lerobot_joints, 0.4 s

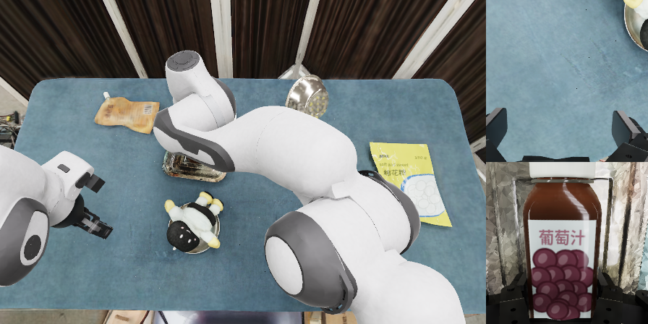R joints 14 58 24 -74 -22 124 1, 622 128 26, -8 1 -100, -10 -100 0, 46. L joints -3 -25 16 -163 10 138 -13, 343 321 185, 0 0 -100, -46 -89 0, 85. Camera 228 -14 854, 37 1 -93, 5 -100 1
{"right_j1.pos": 13.8, "right_j2.pos": 58.3, "right_j3.pos": 24.5, "right_j4.pos": -73.7, "right_j5.pos": -22.0, "right_j6.pos": 123.6, "right_j7.pos": 1.4, "right_grip.pos": 54, "left_j1.pos": -2.5, "left_j2.pos": -24.7, "left_j3.pos": 15.8, "left_j4.pos": -162.5, "left_j5.pos": 10.1, "left_j6.pos": 137.9, "left_j7.pos": -13.2, "left_grip.pos": 100}

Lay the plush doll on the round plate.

{"right_j1.pos": 13.6, "right_j2.pos": 58.4, "right_j3.pos": 24.7, "right_j4.pos": -73.7, "right_j5.pos": -22.0, "right_j6.pos": 123.6, "right_j7.pos": 1.4, "right_grip.pos": 100, "left_j1.pos": -2.5, "left_j2.pos": -24.6, "left_j3.pos": 15.8, "left_j4.pos": -162.4, "left_j5.pos": 10.1, "left_j6.pos": 137.9, "left_j7.pos": -13.2, "left_grip.pos": 100}
